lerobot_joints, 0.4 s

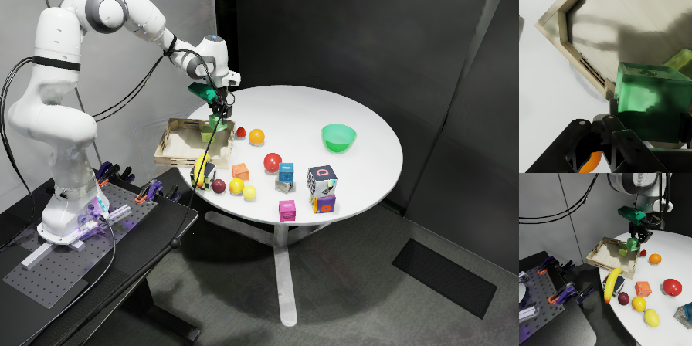R joints 7 30 -23 -113 19 141 -8, 596 -157 149, 2 0 -100, 32 95 1, 51. Camera -551 -917 1039, 68 34 -65, 46 -89 1
{"j1.pos": 7.3, "j2.pos": 30.5, "j3.pos": -22.8, "j4.pos": -113.2, "j5.pos": 19.1, "j6.pos": 141.2, "j7.pos": -7.5, "grip.pos": 58}

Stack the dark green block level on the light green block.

{"j1.pos": 10.6, "j2.pos": 32.2, "j3.pos": -21.1, "j4.pos": -109.9, "j5.pos": 16.6, "j6.pos": 138.9, "j7.pos": -5.0, "grip.pos": 12}
